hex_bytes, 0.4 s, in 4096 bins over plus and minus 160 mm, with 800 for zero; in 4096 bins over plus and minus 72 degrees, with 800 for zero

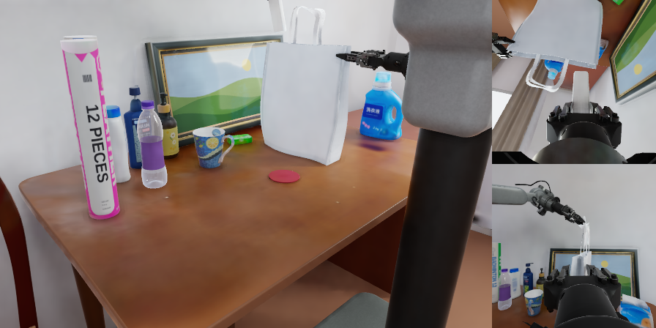R 271 125 1119, -85 -7 52, 52 -2 85, 41. L 82 -28 1278, 61 54 58, -75 17 63, 43. Camera 446, 0 38 93, 100 0 0

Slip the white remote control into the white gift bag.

8008008008008008008C785D76B9278398CC8AFFFF
